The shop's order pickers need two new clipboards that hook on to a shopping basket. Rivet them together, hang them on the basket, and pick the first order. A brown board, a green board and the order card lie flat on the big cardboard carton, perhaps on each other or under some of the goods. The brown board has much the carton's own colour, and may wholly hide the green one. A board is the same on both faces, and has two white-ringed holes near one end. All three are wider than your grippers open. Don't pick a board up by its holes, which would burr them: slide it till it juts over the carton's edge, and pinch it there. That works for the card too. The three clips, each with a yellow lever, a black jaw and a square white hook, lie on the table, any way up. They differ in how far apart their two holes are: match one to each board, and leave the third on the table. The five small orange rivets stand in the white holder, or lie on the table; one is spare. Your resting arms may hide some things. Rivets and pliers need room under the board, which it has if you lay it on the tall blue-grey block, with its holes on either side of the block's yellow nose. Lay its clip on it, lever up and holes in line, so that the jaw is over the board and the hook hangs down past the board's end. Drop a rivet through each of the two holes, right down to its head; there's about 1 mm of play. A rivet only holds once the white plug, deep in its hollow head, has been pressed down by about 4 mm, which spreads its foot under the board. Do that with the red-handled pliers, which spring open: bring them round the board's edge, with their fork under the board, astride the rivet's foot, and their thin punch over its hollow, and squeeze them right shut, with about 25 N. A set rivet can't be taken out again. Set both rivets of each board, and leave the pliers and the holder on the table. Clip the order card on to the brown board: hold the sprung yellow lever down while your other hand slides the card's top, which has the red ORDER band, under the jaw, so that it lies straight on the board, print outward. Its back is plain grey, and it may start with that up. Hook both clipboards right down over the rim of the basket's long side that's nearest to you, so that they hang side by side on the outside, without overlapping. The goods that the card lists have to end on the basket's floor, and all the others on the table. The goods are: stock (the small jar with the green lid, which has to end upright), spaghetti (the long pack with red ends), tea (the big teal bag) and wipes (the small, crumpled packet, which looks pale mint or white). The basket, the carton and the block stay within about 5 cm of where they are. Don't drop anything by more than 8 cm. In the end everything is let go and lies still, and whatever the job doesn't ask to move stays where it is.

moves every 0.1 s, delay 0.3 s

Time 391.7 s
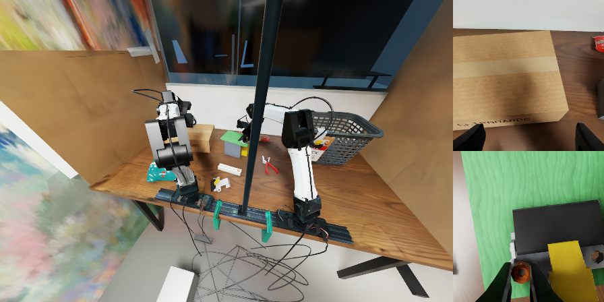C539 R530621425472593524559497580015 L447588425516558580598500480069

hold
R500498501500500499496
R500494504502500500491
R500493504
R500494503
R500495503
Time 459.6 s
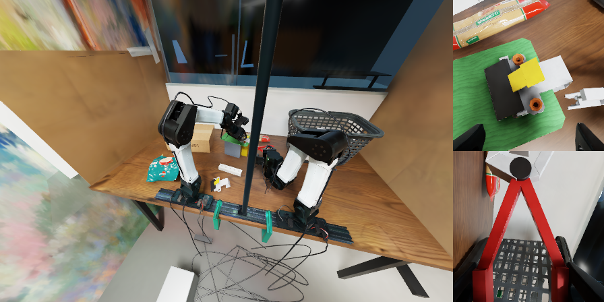C539 R563619399523506597483402510068 L525610422553571546566500425070

R509498492 L491488496
R519496484 L483477492
R517492486 L485473493
R510492490500501505500 L477463501506497496500
R505498492497501508500 L469464504507495496500
R505497491498503511500 L465470503506494497500
R501496494499504515500 L461476502506492498500
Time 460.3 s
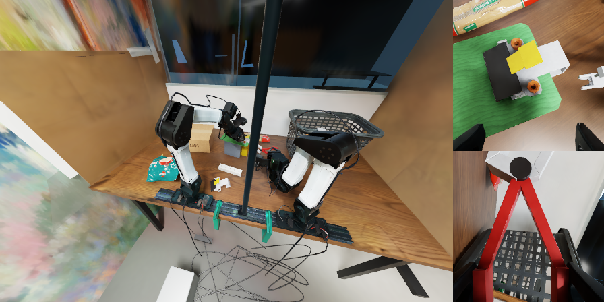C539 R569620394524508597483402513068 L521609419551574544566499425070

R498499496498506516500 L458484501504491498500
R495498499499507518500 L455491500503490499500
R491492503501508520500 L454496499502490499500
R490488505502509521500 L454497498502490500500
R490488504502509521500 L454497497502491500500
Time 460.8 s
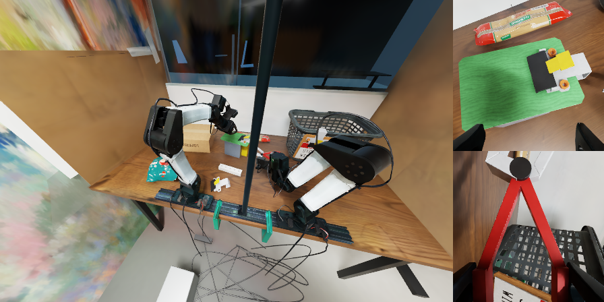C539 R571625390526524594492404526068 L507598422548568555575501434070

R489487504503510521500 L455496497502491499500
R489488505502510521500 L455496497502491499500
R489488505503510520500 L457497497502491499500
R488488506503509520500 L458497497502491499500
R487489505502509520500 L457497496501491499500
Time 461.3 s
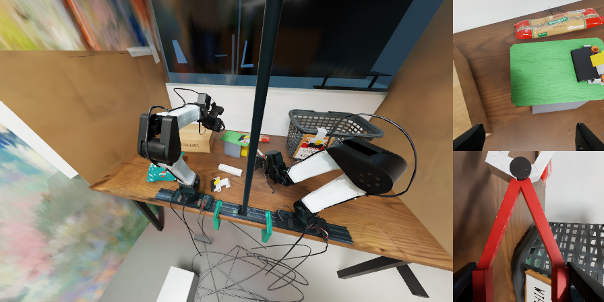C539 R569630388529539587513408537068 L488594424539565565585501447070

R486490505501508520500 L458497496501491499500
R484490506501507521500 L459496497502492499500
R483491506501507521500 L459494497503492499500
R483492506500507520500 L460493497503492499500
R484494506500507520500 L460491497503492499500
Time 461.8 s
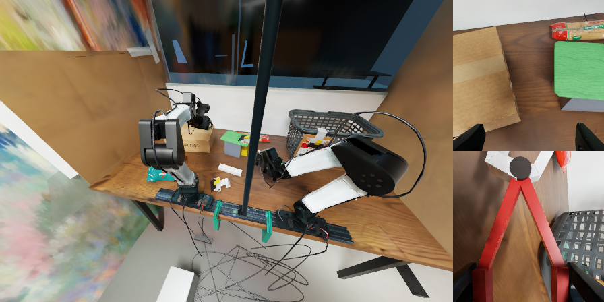C539 R568632387531551580534415541068 L470592425529562573593500462070

R484496506499507520500 L460489498504491499500
R485498505497507519500 L460487500504491500500
R485499505496508521500 L474488501504495500500
R485500506495510523500 L487488502504499501500
R484502505494510524500 L496492501503501501500
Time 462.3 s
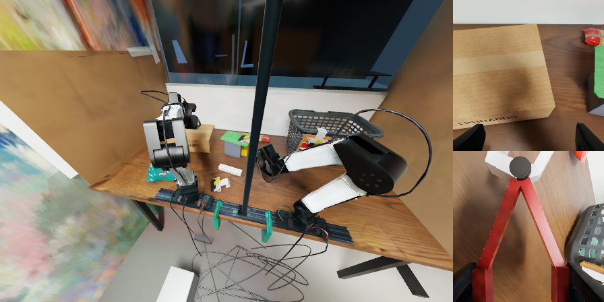C539 R564635386526563573554428543068 L452591425519560577597499478070

R483503504493510525500 L497492502503501501500
R483504504492510525500 L497492502
R483504504492510525500 L497492501
R482504504492510526500 L497493501
R481504503492510525500 L498495501
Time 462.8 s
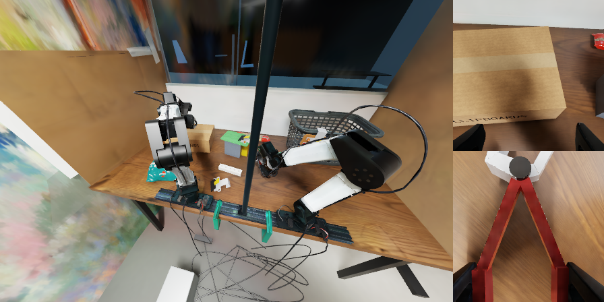C539 R561639384517577562575449542068 L448590425517559579598498481070

R481504502491510525500 L499497501
R481504502491509525500
R484506504493507521500
R485507505496505515500
R487506506498503511500
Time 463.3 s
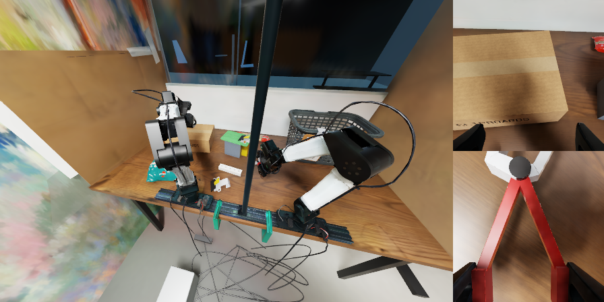C539 R558645382501587548591479535068 L447588425516558580598500480070

R490504504499501508500
R494504503500501505500
R496505502
R499509499
R500510498
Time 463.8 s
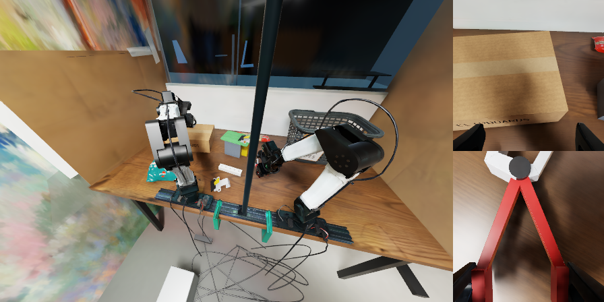C539 R555649383490589544596496529068 L447588425516558580598500480070

R500510498
R500507498
R500504498
R500502499
hold
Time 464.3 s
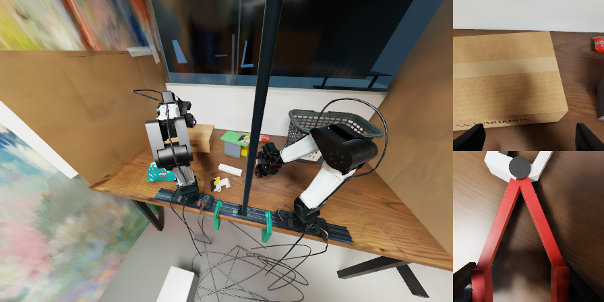C539 R554652384489589544596498529068 L447588425516558580598500480070

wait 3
R500501499499499500524
R500502499499499500524
R500484500500499500511
R499465500
R492444516501504502505
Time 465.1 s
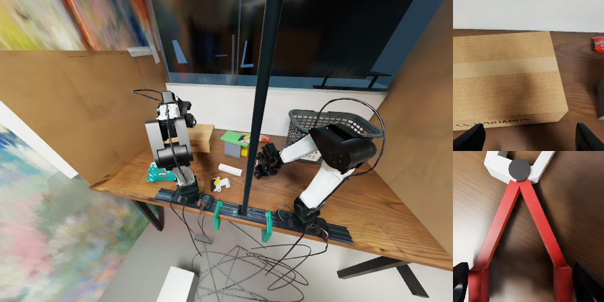C539 R554653383489589544596498529086 L447588425516558580598500480070

R482428537505509505505
R475429549504516507500
R472435549501520507500
R469445550498523507500
R469451550497525507500
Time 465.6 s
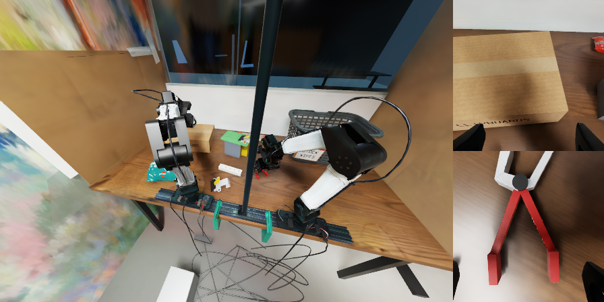C539 R553640385491592537597500524096 L447588425516558580598500480070

R470456550498527507500
R470459550498527507500
R471467545498526507500
R473473542498524507500
R478479533499520505500
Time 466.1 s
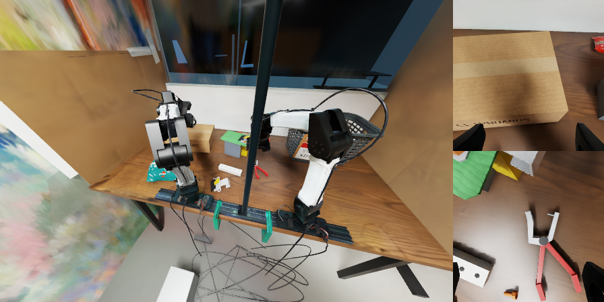C539 R542620404493595532599509495096 L447588425516558580598500480070

R478485530499518504500
R479490526499516504500
R480494524499514503500
R483496519499512502500
R487495512501507502500
